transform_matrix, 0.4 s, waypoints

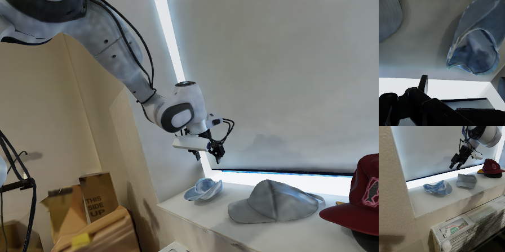R 672 -21 186, 43 27 -86, -4 96 28, 87. Camera 36 -453 323, 80 60 3, 59 -76 -27
matrix: -0.900 -0.039 0.434 0.672 0.090 0.958 0.271 -0.021 -0.427 0.283 -0.859 0.186; gripper: 0.087

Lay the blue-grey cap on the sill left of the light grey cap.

done
